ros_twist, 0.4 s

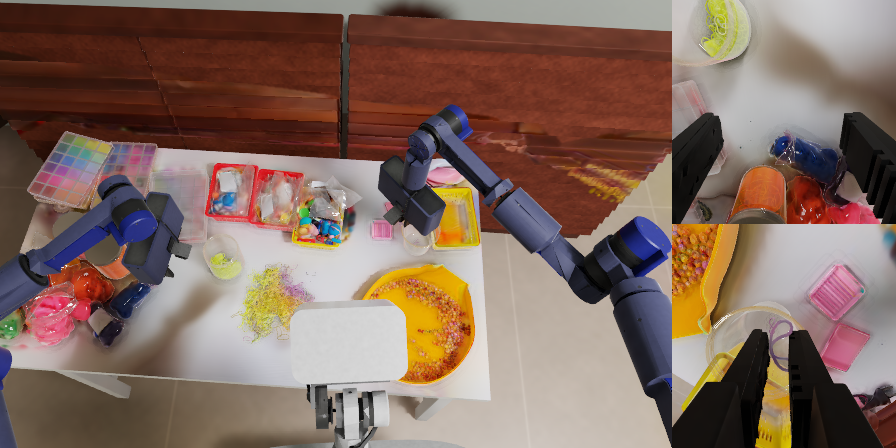R 601 -154 162, -1 -1 -100, 81 58 -1, 8. L 510 330 202, -1 -4 -100, -98 22 0, 50. Camera 79 13 1216, 44 -1 -90, -4 -100 0

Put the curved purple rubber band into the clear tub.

right_twist: {linear: {x: 0.025, y: -0.087, z: 0.058}, angular: {x: 0.00, y: 0.00, z: 0.00}}
right_gripper: {position: 0.000}
left_twist: {linear: {x: 0.000, y: 0.000, z: 0.000}, angular: {x: 0.00, y: 0.00, z: 0.00}}
left_gripper: {position: 0.050}
